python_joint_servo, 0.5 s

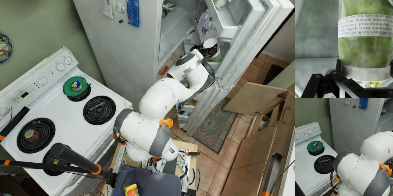R joints -28 -30 9 -134 -142 161 124, 555 -184 503, 85 -53 3, 49 77 -41, 77. Camera -249 -5 1138, 50 12 -86, 24 -97 0
arm.servo_j([-0.497, -0.528, 0.165, -2.331, -2.476, 2.810, 2.158])
arm.gripper.move(0.077)

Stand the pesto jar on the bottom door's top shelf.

arm.servo_j([-0.549, -0.661, 0.237, -2.342, -2.280, 2.798, 2.025])
arm.gripper.move(0.037)
